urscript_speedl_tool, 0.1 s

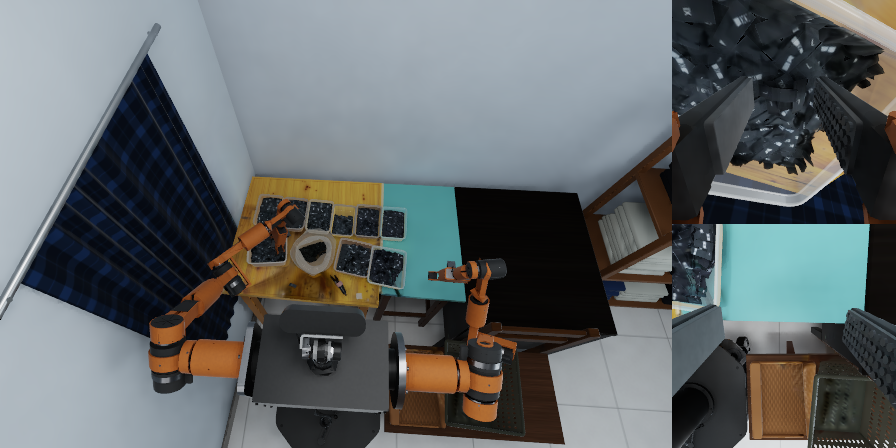R 399 1321 458, 2 97 25, 100 0 -9, 73. L -264 1471 644, -23 97 -12, 43 -1 -91, 40. Camera 1535, 0 89 46, 100 0 0

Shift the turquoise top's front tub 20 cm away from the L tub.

speedl(in_tool([0.039, -0.068, 0.088, 0.05, -0.17, 0.10]), a=5) # right
rq_move(18) # right
speedl(in_tool([-0.028, 0.008, -0.117, 0.00, -0.03, -0.01]), a=5) # left
rq_move(107) # left
